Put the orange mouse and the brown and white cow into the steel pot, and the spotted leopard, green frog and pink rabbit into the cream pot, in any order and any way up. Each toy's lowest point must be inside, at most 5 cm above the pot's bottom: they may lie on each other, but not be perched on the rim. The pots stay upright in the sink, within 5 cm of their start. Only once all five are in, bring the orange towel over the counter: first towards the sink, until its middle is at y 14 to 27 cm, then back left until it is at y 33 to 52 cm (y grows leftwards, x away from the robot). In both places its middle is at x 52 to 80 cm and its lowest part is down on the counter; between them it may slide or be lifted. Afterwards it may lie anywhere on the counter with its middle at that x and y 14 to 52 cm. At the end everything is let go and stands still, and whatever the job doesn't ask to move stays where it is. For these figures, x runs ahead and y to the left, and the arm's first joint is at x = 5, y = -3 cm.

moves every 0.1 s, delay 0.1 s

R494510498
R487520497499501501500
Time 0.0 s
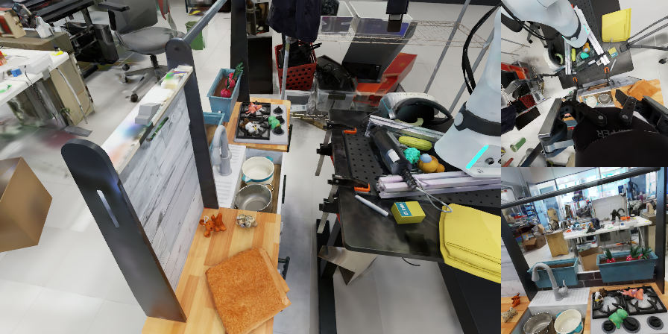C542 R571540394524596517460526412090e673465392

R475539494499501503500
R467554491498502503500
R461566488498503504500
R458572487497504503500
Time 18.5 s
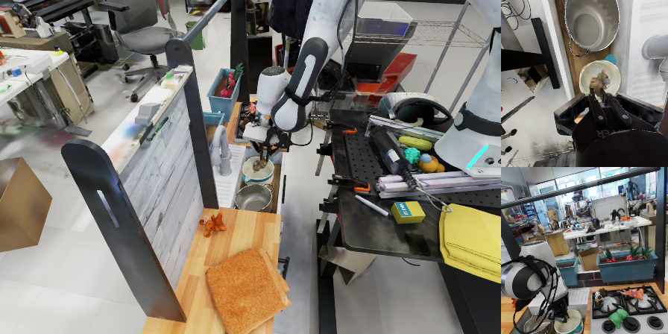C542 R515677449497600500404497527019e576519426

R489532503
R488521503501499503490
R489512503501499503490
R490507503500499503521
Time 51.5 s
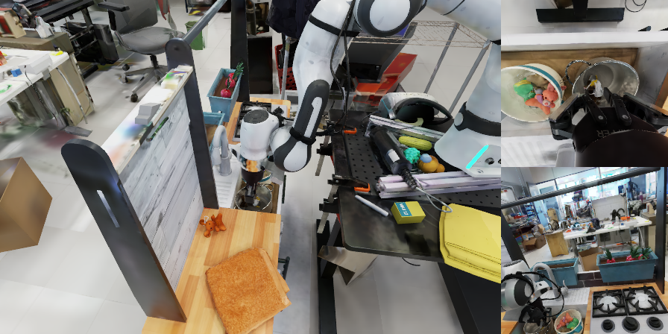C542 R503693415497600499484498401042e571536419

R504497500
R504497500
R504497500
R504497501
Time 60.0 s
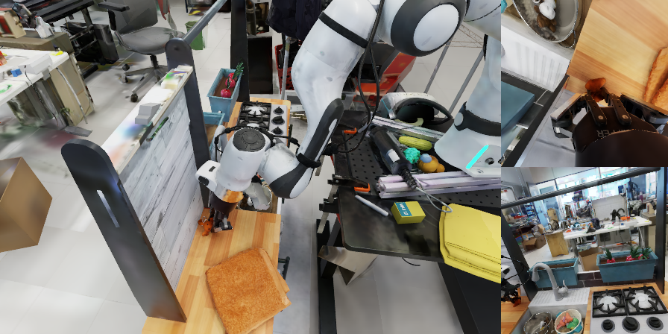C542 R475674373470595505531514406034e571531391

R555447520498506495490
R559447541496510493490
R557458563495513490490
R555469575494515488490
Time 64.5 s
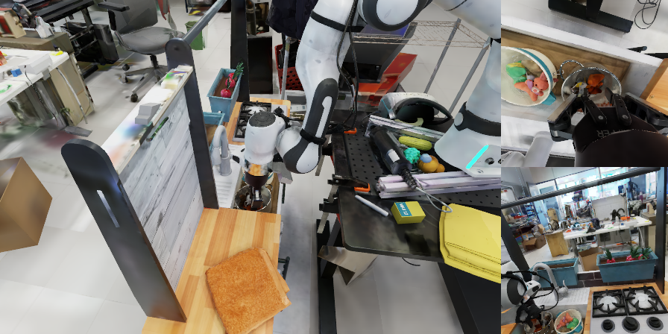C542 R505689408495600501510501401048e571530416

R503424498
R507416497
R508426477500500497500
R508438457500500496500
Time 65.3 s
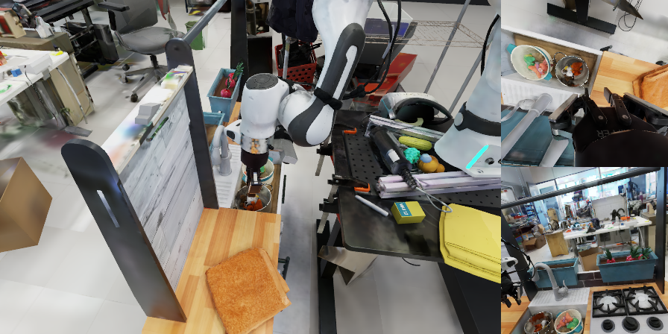C542 R503657390495600499511500401043e578505409

R491501422501501497495
R485501423501501497500
R482503423501501497495
R481506422501501497500
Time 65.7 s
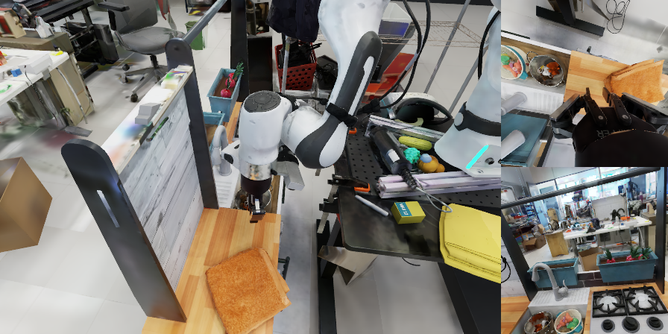C542 R504654365497600499511500401037e578505397

R481509423501502497494
R481510425501502498500
R482511437
R482511449
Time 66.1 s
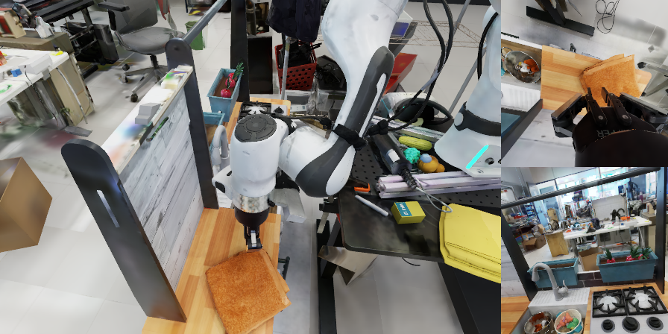C542 R502653342499600500512500401031e578509387

R484511470
R486510486
R488509496
R490508499
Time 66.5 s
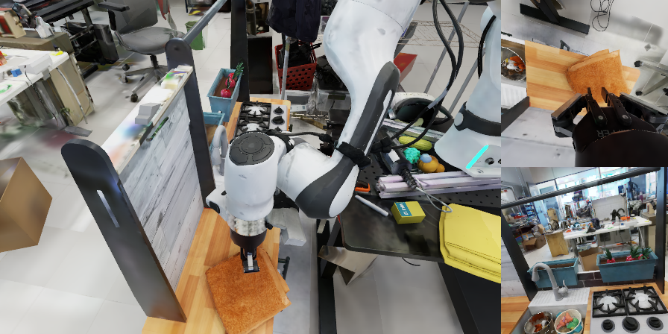C542 R500654333498600500511500401031e577514381

R491507499
R492507499
R492506498
R492504497
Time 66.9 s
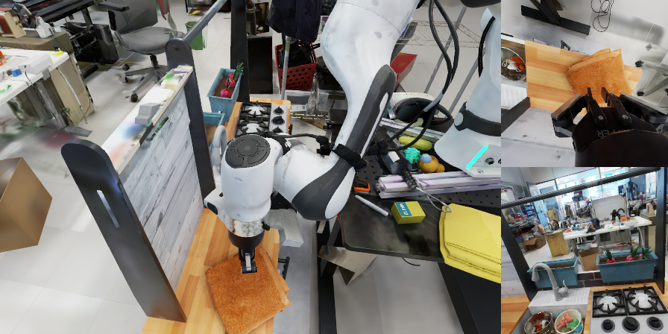C542 R500655333500600501511501401031e577515381

R494501497
R497499497
R499498498
R501498500
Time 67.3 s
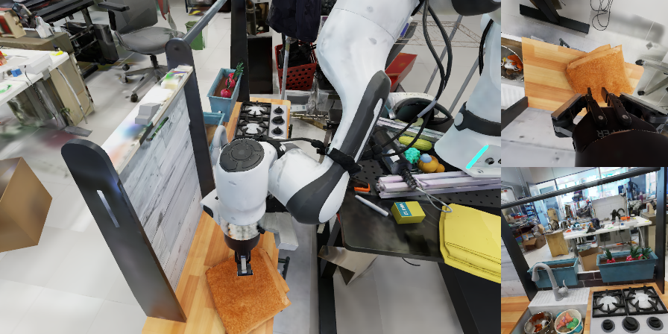C542 R498657332500600501510501400031e576518381

R502498501
R502499502
R502499502
R502499501
R502499501
R502499501
R502499501
R502499501
R503508496
R503517490
R502529485
R500540481
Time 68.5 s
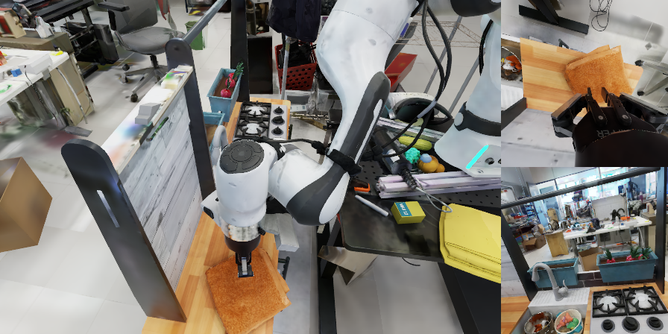C542 R499658331501600500510500400031e575519381

R495543483
R491543487
R487536492
R485530495500500503500
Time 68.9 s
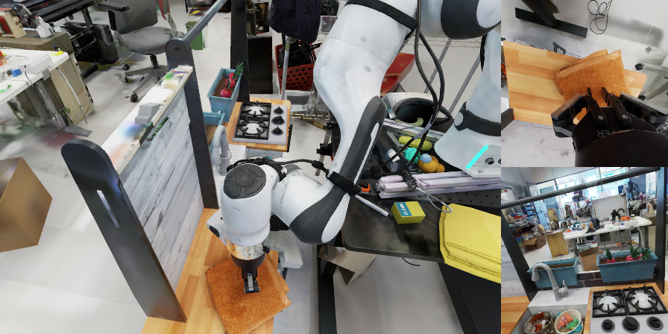C542 R502668328503600500510500401031e574526378

R484520496500500504500
R485513496500499504500
R486508506500499504500
R488507516500499504500
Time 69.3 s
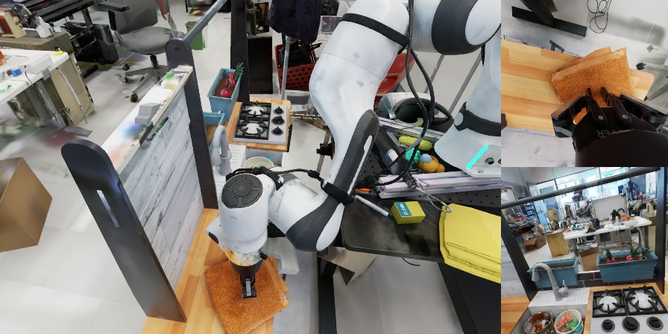C542 R501673328504600500509500400031e573531378

R490507529500499504500
R491506540500498503500
R495506549500497503500
R498504554500497503500
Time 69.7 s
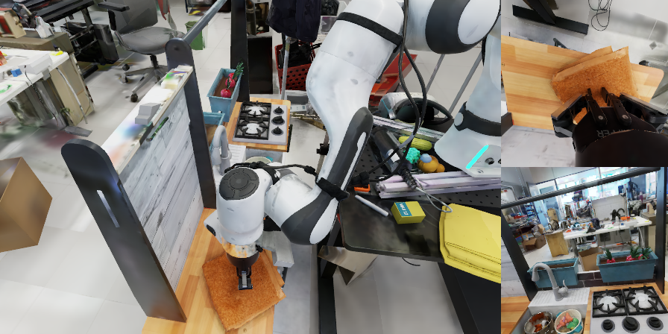C542 R499673334503600500507500400031e573531381

R502503556500497502500
R504503556501496502500
R506503555501496502500
R506503554501496502500
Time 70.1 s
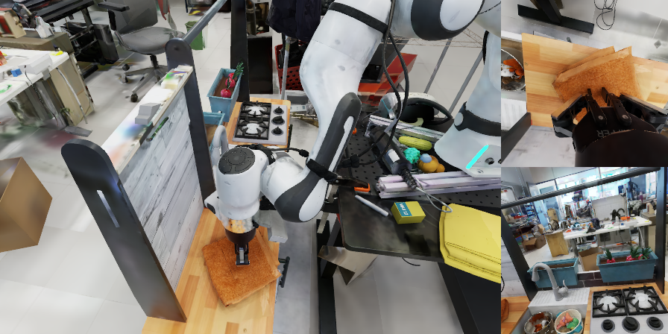C542 R497673348502600499506499400031e572528388

R506502548501495502500
R506502544501495502500
R505502531501495503500
R504502519501496503500
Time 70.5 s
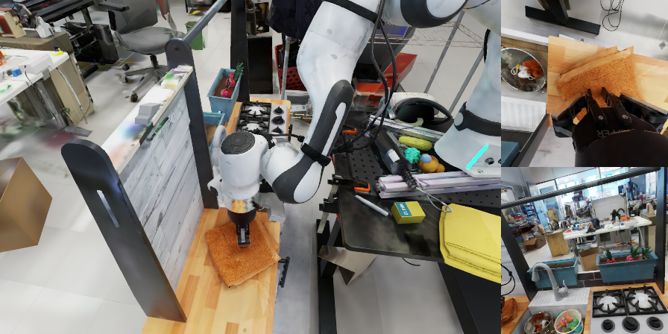C542 R498674361503600499506499400031e571526394

R503502510502496503500
R503502506502496502500
R502502505502496502500
R502502505502496502500
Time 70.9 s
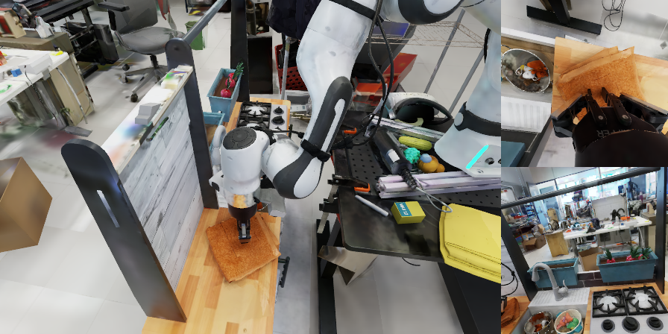C542 R498674364502600499507498400031e571525396

R502502505501496502500
R502502504501497502500
R501501504
R501501503
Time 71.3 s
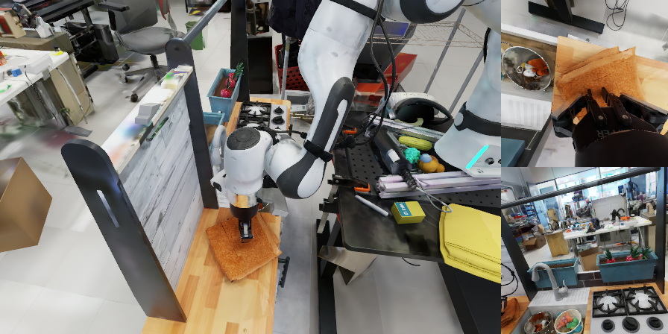C542 R499674364500600500510499400031e571524395

hold
hold
hold
hold
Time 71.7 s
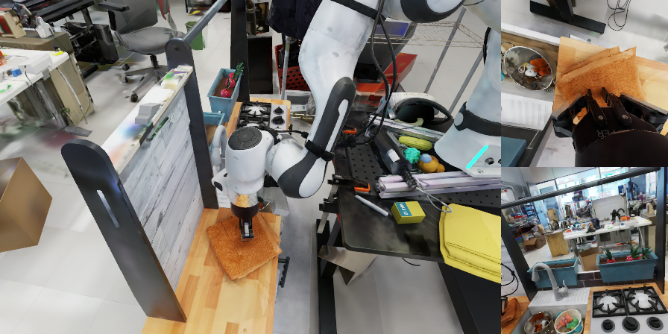C542 R499674365500600500511500401031e571524395

hold
R498504490
R497507482
R496508467
R496508454
R495508444
R494508440500503499500
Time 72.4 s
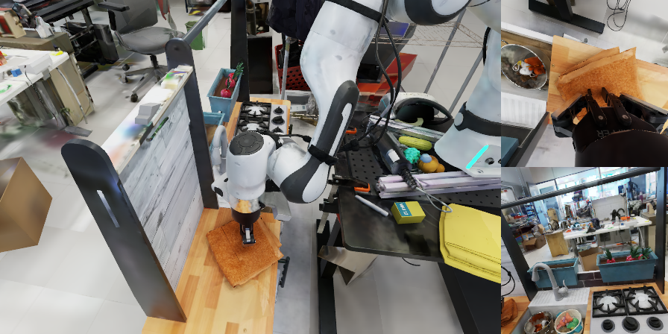C542 R499674359499600500513500401031e572524392

R493508440500504499500
R492508441500504498500
R492508442499505498500
R492508442499505498500
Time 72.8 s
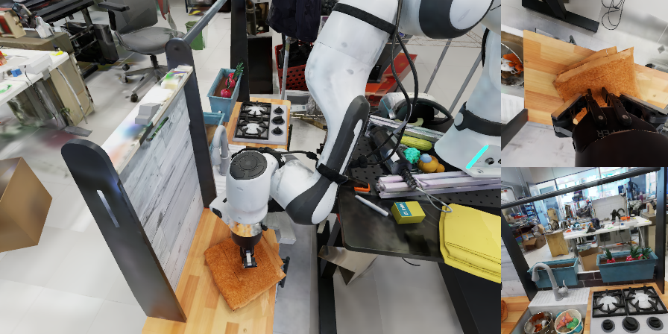C542 R499674344499600501515502401031e573527384

R491507445498505498500
R491505449498505498500
R492505463498506498500
R493505475498506498500
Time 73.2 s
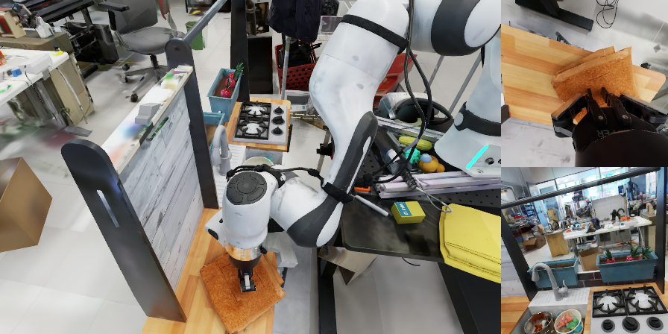C542 R498674331498600502515502401031e574531377

R494506485498506498500
R495505489498506498500
R496505490498505497500
R496505490498504498500
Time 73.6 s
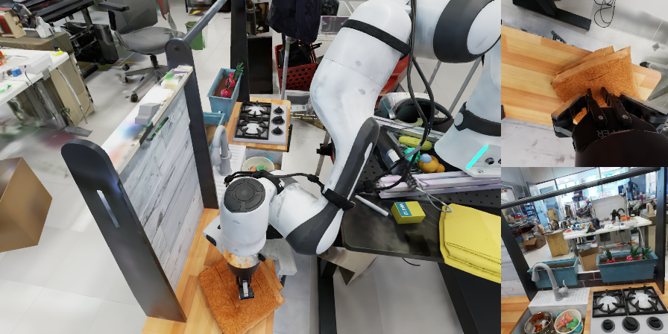C542 R498674328499600502514502401031e574533376

R496505491498504499500
R496504491498504499500
R496504491498504499500
R496504491498504499500
R496504491498503499500
R496504491498503499500
R496504491498503499500
R496504491498503499500
R496504491498503499500
R497493491498503499500
R497482491498503499500
R501463492498503499511
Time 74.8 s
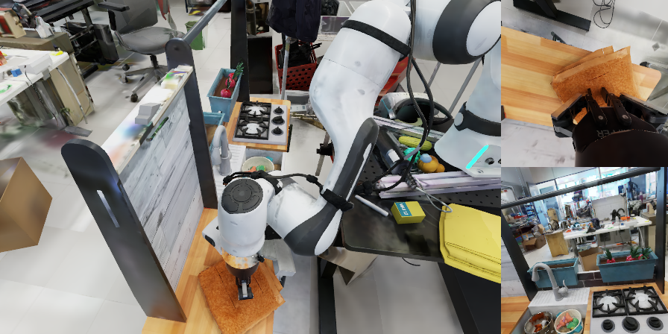C542 R498674328499600502513502401031e574533376

R506444495498503499511
R513435499498503499525
R520431503499503498517
R526433507499503498532
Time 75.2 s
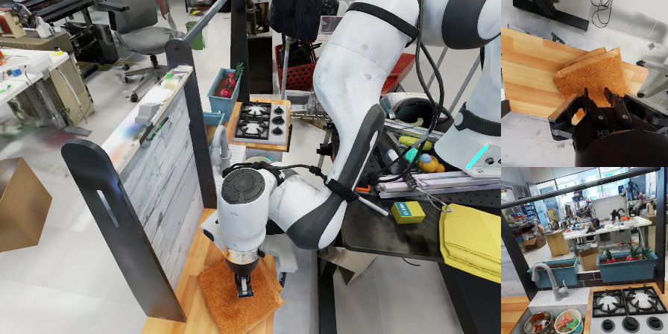C542 R498665326498600501513501401050e575526376

R529437509499503498522
R529443509499503498527
R528447508499503498517
R521459505499503499513
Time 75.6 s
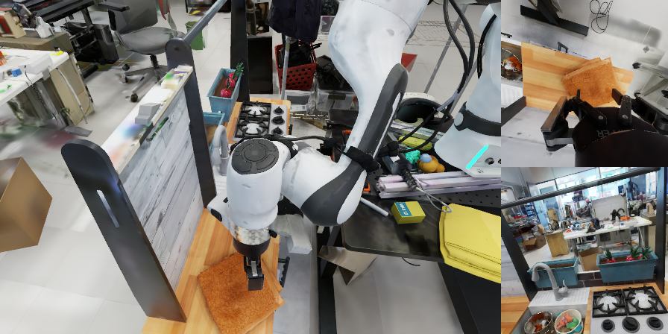C542 R503652328499600501513501401080e578512379

R515469503499503499506
R509478501499503499500
R505483499499503499500
R503485498498503499500
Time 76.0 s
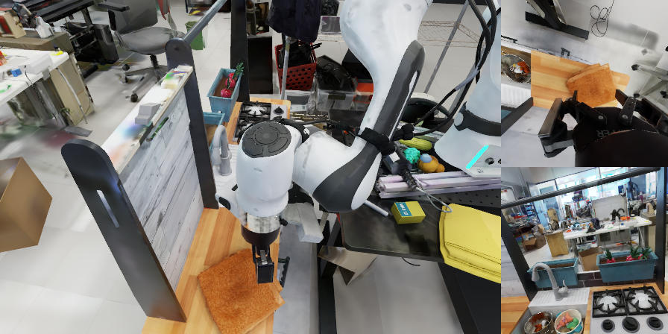C542 R507646330500600502513502401090e581506380

R502485498498503500500
R501486498
R501489499
R501494499
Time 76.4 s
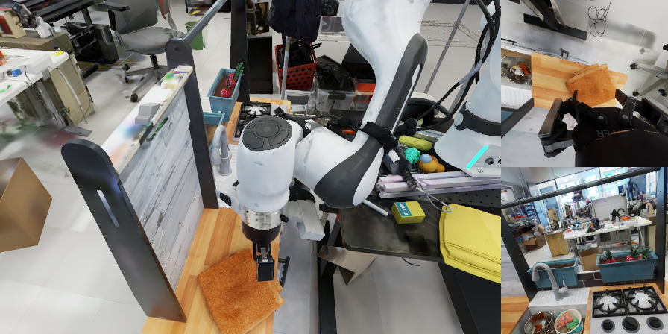C542 R507643329500600500510500401090e582504381

hold
hold
R500503500
R499502500
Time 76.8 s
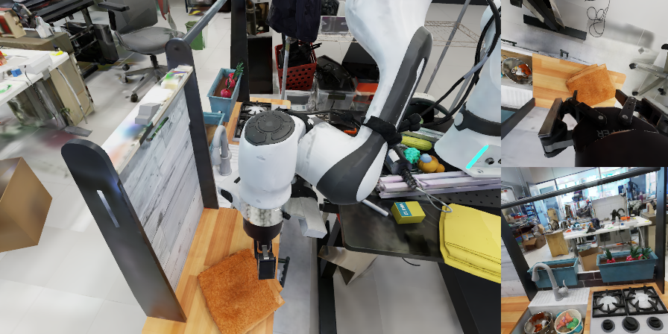C542 R508642329500600500510500400090e582502382

R498502500
R498502500
R498502500
R498502500
R498502500
R498502499
R498502499
R498502499
R498502499
R498501499
R498501499
R497500499
R497500499
R498500499
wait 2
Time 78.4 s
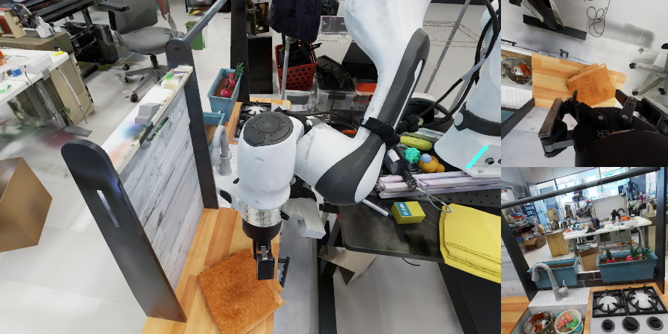C542 R507642329500600500510500400090e582503382

done
